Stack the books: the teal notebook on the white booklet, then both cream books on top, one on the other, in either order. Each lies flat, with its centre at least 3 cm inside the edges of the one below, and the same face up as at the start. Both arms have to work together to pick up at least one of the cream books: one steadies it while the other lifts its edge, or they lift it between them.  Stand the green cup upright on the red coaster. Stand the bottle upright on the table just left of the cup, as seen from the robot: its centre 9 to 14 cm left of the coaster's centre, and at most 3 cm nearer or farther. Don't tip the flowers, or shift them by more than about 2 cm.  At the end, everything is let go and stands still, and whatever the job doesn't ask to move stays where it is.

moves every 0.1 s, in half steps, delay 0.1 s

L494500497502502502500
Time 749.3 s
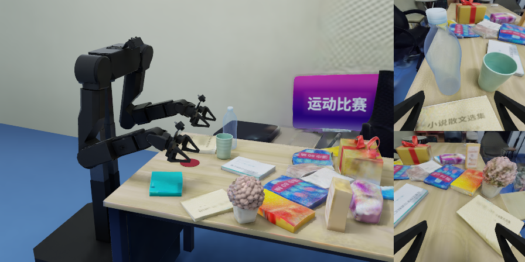C520 R495665637588536470468500405099e381678663 L516670753587539470468500405100e409675803

L487506492503504507500
L477506478504510511500
L469508466505512515500
L465512443507514517500
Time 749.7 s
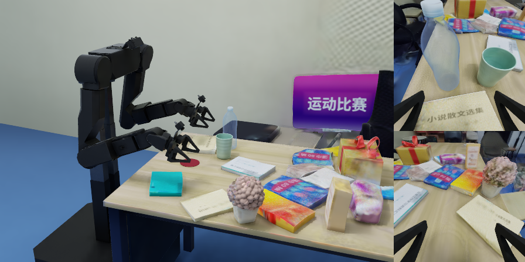C520 R495665637588536470468500405099e381678663 L513672751582547469465499406100e410675801

L470514430509512520500
L486508416505504519500
L499502413501498516500
L501500435498500510500
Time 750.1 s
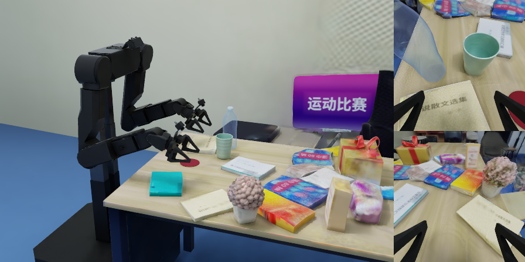C520 R495665637588536470468500405099e381678663 L510673739575559471463501407100e414677794

L509504449500496510500
L513506462506490513500
L516496444500492512500e553508450
L510494457497498506500e546502484
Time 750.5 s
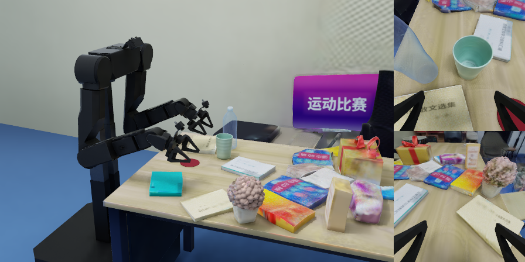C520 R495665637588536470468500405099e381678663 L512672732572565476470498405100e419679783

L507500473503500505500
L508506491507494507500
L512500480503496505500
L509494471499498504500e538498490
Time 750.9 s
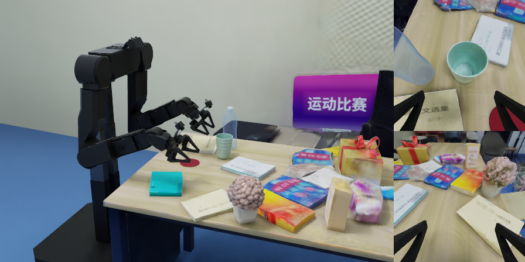C520 R495665637588536470468500405099e381678663 L515671730571567480473500404100e426680779

L505500472501498506500e538498494
L503500480
L507502495506498501500
L505504495505496505500
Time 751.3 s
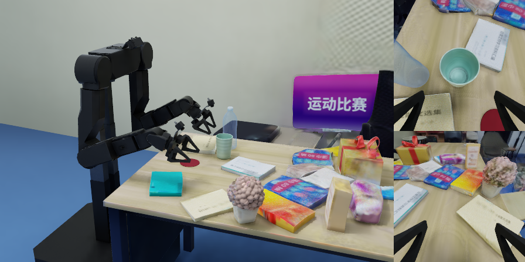C520 R495665637588536470468500405099e381678663 L516670727570569481476499403100e431680777

L506502487e528498501
L504500487e523498506
L500504490
L500510502
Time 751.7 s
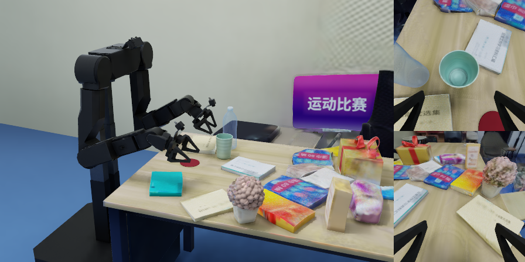C520 R495665637588536470468500405099e381678663 L517669725570569482477498403100e434679776

L500510502
L500510500
L498510500
L498506500
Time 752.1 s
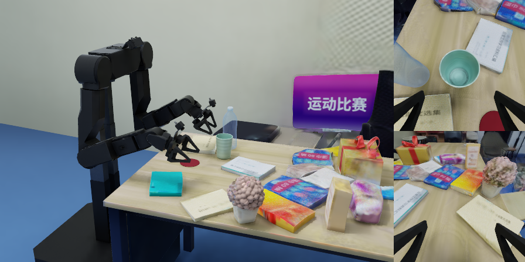C520 R495665637588536470468500405099e381678663 L517670725569570483477499403100e434679776

hold
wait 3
L504506499
L509510497
L519518495
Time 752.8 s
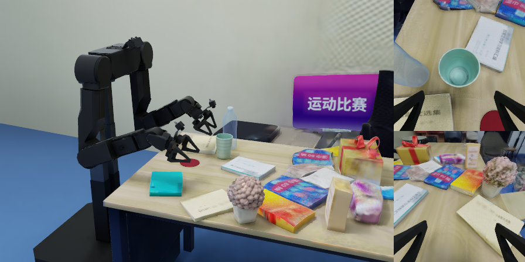C520 R495665637588536470468500405099e381678663 L517671725569570483476499403100e434679777

L529522495
L539528497e532494512
L541532497e536494514
L543536497
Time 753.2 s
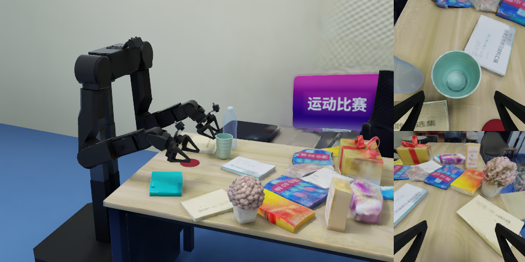C520 R495665637588536470468500405099e381678663 L523676724569570482476499403100e438679777

L539538488
L532536489
L531530495
L523518498e523494506
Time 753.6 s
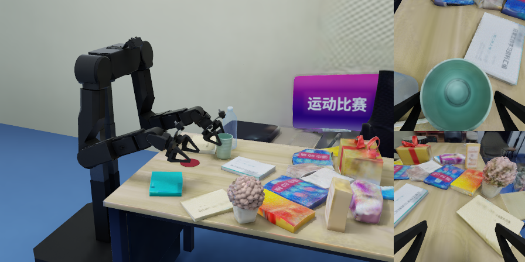C520 R495665637588536470468500405099e381678663 L528683721569570482475499403100e442678778

L518510501e523494508
L513500504503500496495
L505498497500500498495
L501496494498500500490
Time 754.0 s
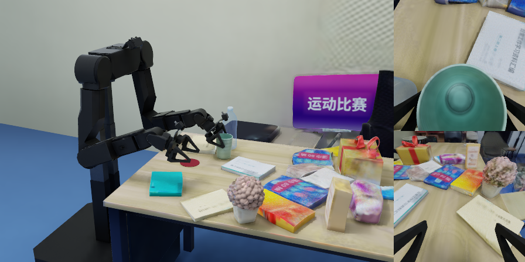C520 R495665637588536470468500405099e381678663 L531685722569571483476500403094e445677780

L503496496498500500490
L503496496498500500490
L502496498500500500490
L502496498500500500490
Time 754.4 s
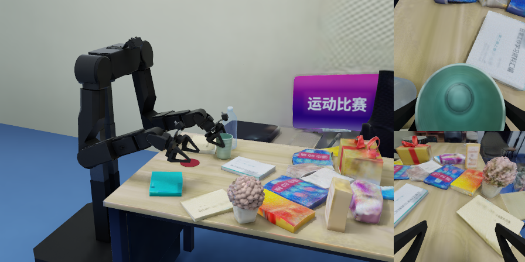C520 R495665637588536470468500405099e381678663 L531685722569571483476500403078e445677780

L502496498498500498490
L500496498498500498490
L498500498500500500495
L498500500500500502495
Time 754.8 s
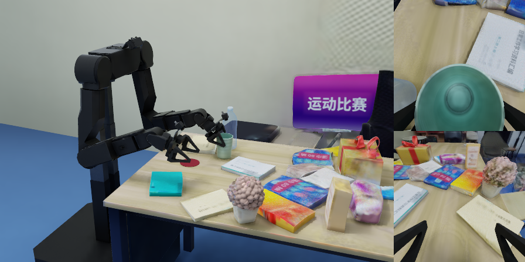C520 R495665637588536470468500405099e381678663 L531685722569570483476500403076e445677780

L498488498500500500495
L500476498500500500505
L502454498
L505432497
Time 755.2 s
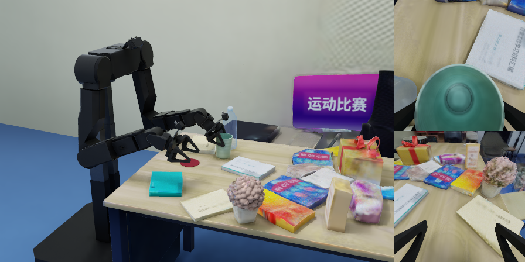C520 R495665637588536470468500405099e381678663 L530683722567573484477500403076e446677779

L507434495497500493500
L505450495497500493500
L499476496
L497488495e507498505
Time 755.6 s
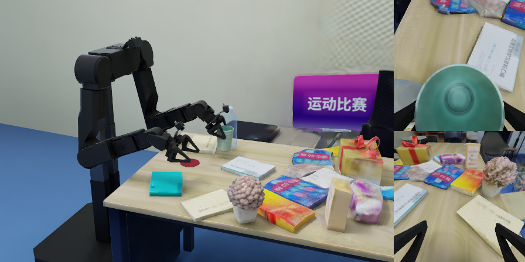C520 R495665637588536470468500405099e381678663 L531675722568571483477499403076e449676778

L498492498e507498507
L500492498
L503492505
L501494504
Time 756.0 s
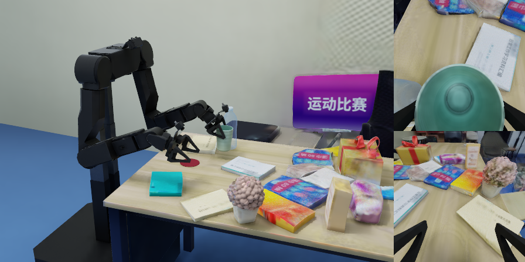C520 R495665637588536470468500405099e381678663 L531674721568571483477499403076e450676778

L502494502
hold
hold
hold
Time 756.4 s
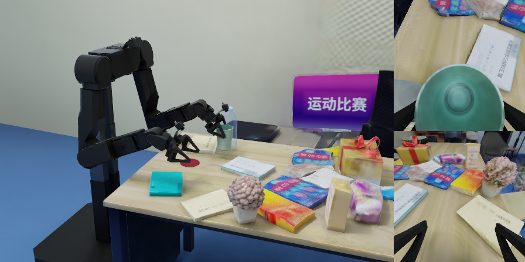C520 R495665637588536470468500405099e381678663 L531673721569570483476500403076e451675778

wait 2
L509496497500498500500
L519490493500494500500
L545480486500488500500
L561478478500486502500
L568480471497486504500
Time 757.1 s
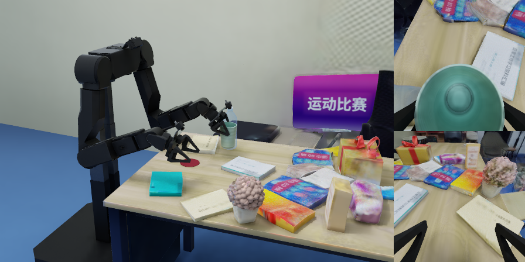C520 R495665637588536470468500405099e381678663 L537670721571570487481501402076e455674776

L568484473495486503500
L556496483497490506500
L557504490499492506500e546474480
L564506493499494506500e551470485
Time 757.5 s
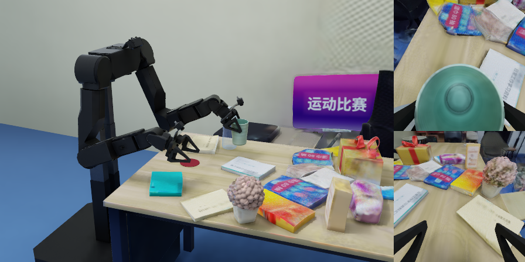C520 R495665637588536470468500405099e381678663 L551666718571570492489499401076e467668768

L555506497501496504500
L557512512501494504500
L565524524501494506500
L554526526503494507500
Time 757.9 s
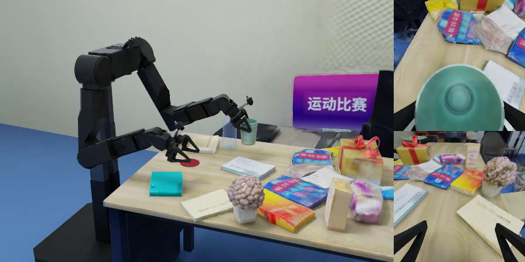C520 R495665637588536470468500405099e381678663 L562666716570571492490499401076e475663766

L557520534501492504500
L559528533499492504500e533476510
L547528533501490506500e529478509
L550528541504488503500
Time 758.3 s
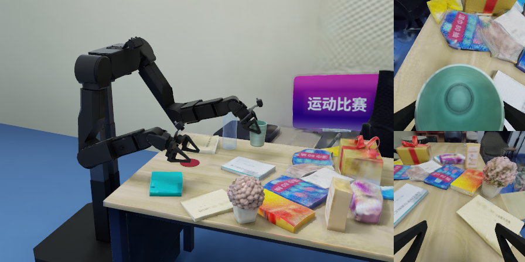C520 R495665637588536470468500405099e381678663 L572668722570572495494499400076e480659767

L553532536500488500500
L538532527499490506500
L535530534501486506500
L540532537500482502500
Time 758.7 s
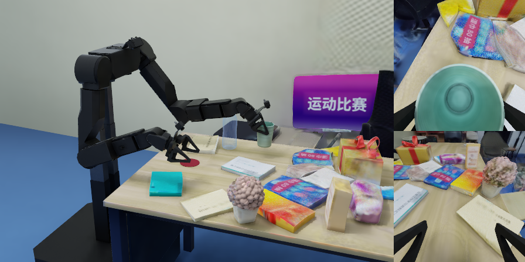C520 R495665637588536470468500405099e381678663 L580671726571570500500500400076e485655767

L531528530500486502500
L519536520499490504500
L516544515497492504500
L510540512497492506500
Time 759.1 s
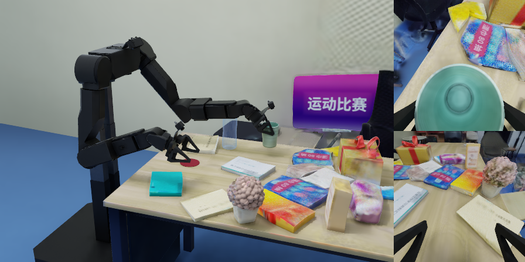C520 R495665637588536470468500405099e381678663 L587675731572569505508500400076e487653767

L503536505499494506500
L499532496
L499532496
L495530491
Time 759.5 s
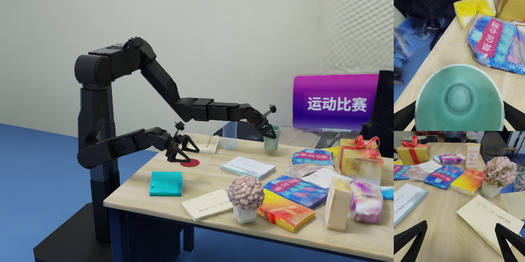C520 R495665637588536470468500405099e381678663 L588679734572569508510501401076e488652767

L494528489
L492526486
L493526484
L491522484
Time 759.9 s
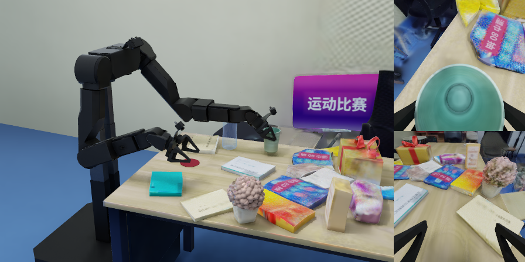C520 R495665637588536470468500405099e381678663 L589682735572569509511501401076e488652767

L491522482
L491520480
L489518482
L489514480e499500496
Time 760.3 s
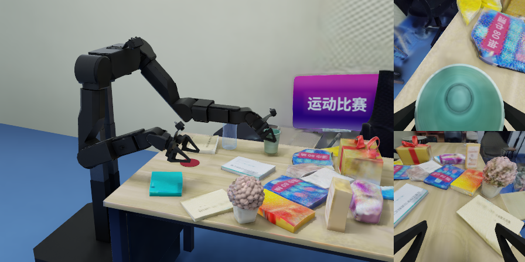C520 R495665637588536470468500405099e381678663 L589684736571570509511502401076e488652767

L490512478e499500496
L495508485
L496506489
L495506493
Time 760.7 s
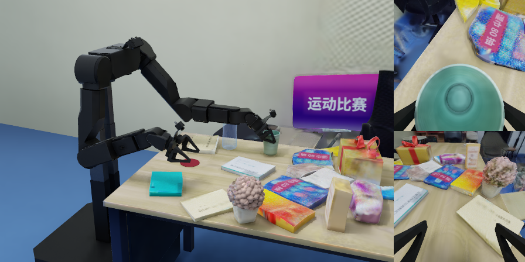C520 R495665637588536470468500405099e381678663 L588685734570571508511500401076e488652766

L495504491
L495504491
L495504491
L497504491
L497504493
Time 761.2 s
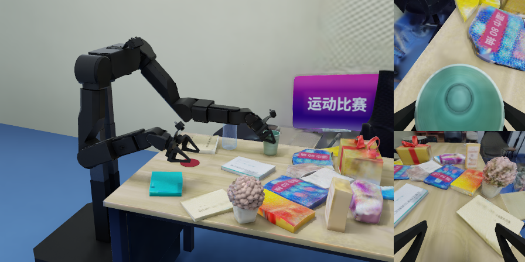C520 R495665637588536470468500405099e381678663 L588685734570571508511500401076e488652766

hold
hold
hold
L500500500498500500525
L500500500500500500525
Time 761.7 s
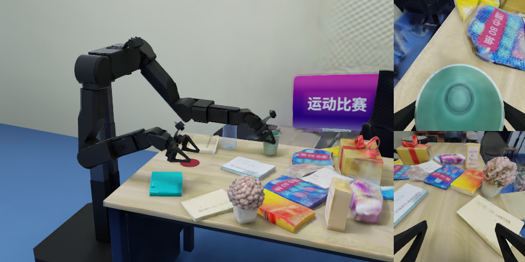C520 R495665637588536470468500405099e381678663 L588685733570571507511499401083e488652766

L500500500500500498517
hold
hold
hold
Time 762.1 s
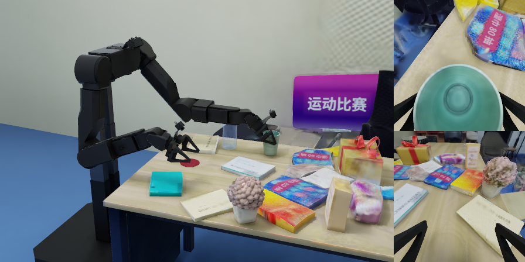C520 R495665637588536470468500405099e381678663 L588685733571570507511499401100e487653766

hold
L496498501
L492494501
L484484499
L478478500
L470468497
L466460498
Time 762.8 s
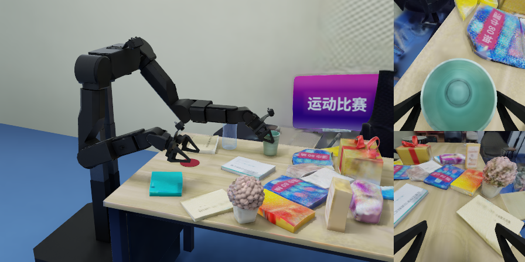C520 R495665637588536470468500405099e381678663 L583682732569572507512499401100e485655767

L462450495
R498500500 L460446497501502496500
R488504500500498502500 L460442485501510496500
R480508499502496502500 L459442477502518498500
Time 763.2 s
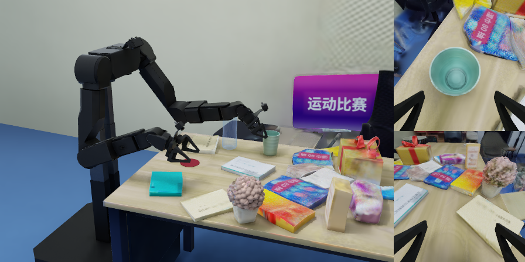C520 R495665637588536470468500405099e381677663 L574674728569573504509498400100e482658768

R482508497 L477460492503512496500
R473504489497496504500 L483466493503514496500
R467504492499492504500 L474472483504522501500
R463504490499496504500 L476474484504520501500
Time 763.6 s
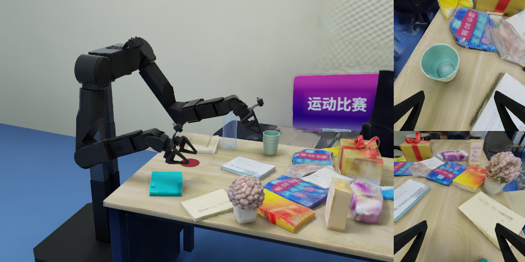C520 R491667638589538475473501404099e377677662 L568667721567574495495498400100e481659769

R464508488499496504500 L472476477504524501500
R464506496500494502500 L462482471504530503500
R465506490497496504500 L471486483504522499500
R465508492499496506500 L466494484504522499500
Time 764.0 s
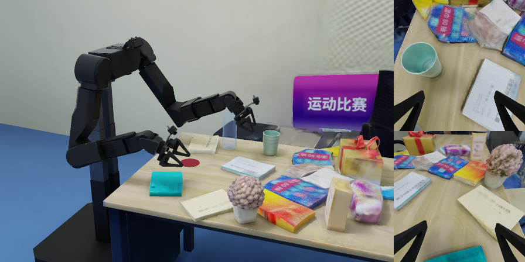C520 R485671637588542478476500403099e369675659 L561662712564575483477497403100e481659770

R467504494499494504500 L455502476506530503500
R469504493499496504500 L464502486506522501500
R467508492499496506500 L464506488506522501500
R468506496499494504500 L455510480506528503500
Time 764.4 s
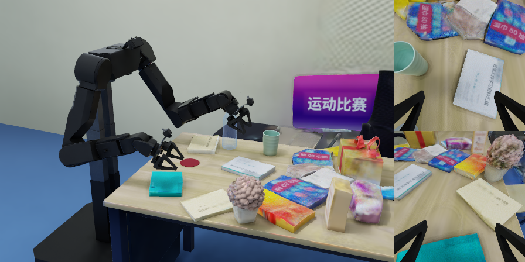C520 R480672637587545481479501402099e364673657 L554662706558577473461497408100e479660771

R469506493499496504500 L460512487506522501500
R471508491499496506500 L457518488506524501500e500500535
R472504495499494506500 L450520485506528501500e501498539
R473504493499494506500 L458520495509522497500
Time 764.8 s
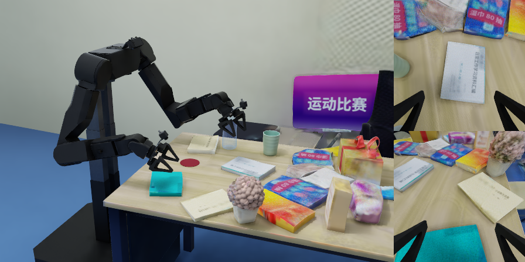C520 R475675637586548485482501402099e359670656 L544664699550578463445497417100e478661773

R473506493499494506500 L453524492506524501500
R473506493499494506500 L444528486506530503500
R473508493499496506500 L453526492508524501500
R473508493499494506500 L452530494508522501500
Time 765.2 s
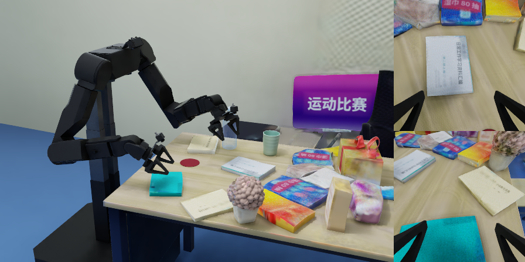C520 R470678636584553488486500401099e354667652 L532668693541580456429498430100e477662777

R474506496501492506500 L445530490508528501500e509494532
R475506492499494508500 L448532495508524501500e510490534
R475508492499494508500 L453532502511524498500
R474508496501492508500 L446530495508528501500
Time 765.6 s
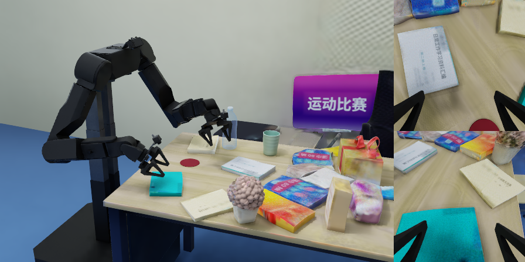C520 R466679636583556493492501400099e350664649 L521672688531582452417499444100e477662779

R473510491499494508500 L446530493508526501500
R475510490499492508500 L446534497508524501500
R475514494500490510500 L442534496508528501500e515488521
R476512488498492510500 L446534497508524501500e519484522
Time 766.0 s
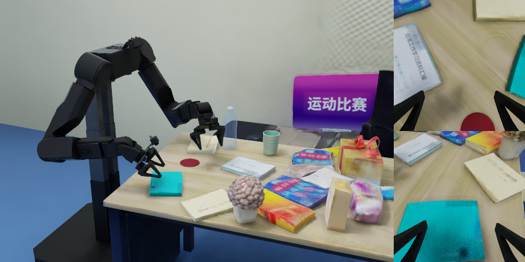C520 R462681636580560499498500400099e347660646 L508676683519583448408497462100e478662779

R476516488498492512500 L451534504513526498500
R473520489500488514500 L450522495511528498500
R476518488500490512500 L456520496509524497500
R474518483498490512500 L448520493508526499500
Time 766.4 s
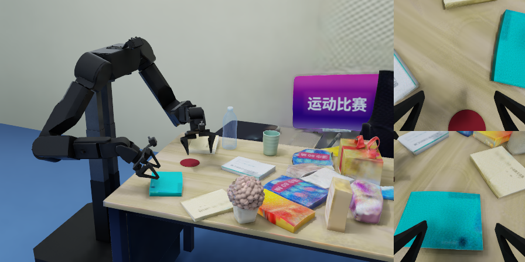C520 R458683636576565504506500400099e344656641 L497682680510586450402499479100e480660779

R473518489498488514500 L441520490510530500500e526480492
R474516485498490514500 L449518491510524500500e530476493
R478514486498488512500 L457514492511524496500
R478516488498486512500 L454514494509524497500
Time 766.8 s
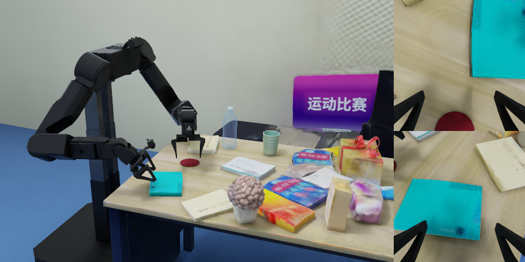C520 R455684636571570511515499401099e343651635 L487684678501589454400500496100e482658777

R476518488498488512500 L451516491508524499500
R481514491498494510500 L467508490504516501500e525478486
R485512493501494508500 L475504490504512499500e531472485
R489510494501492508500 L486504500507514493500
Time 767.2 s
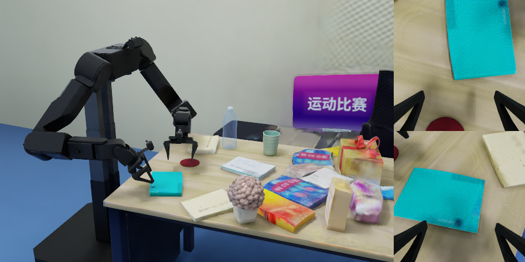C520 R452686634567573514521499402099e342648631 L478686675495590457400499509100e484657775

R488512490499494508500 L481508503507512497500
R489510496499494506500 L480510500506510499500
R490510498501494506500 L482506497504508501500e522478488
R490510498501496506500 L485504495502506500500e526472488
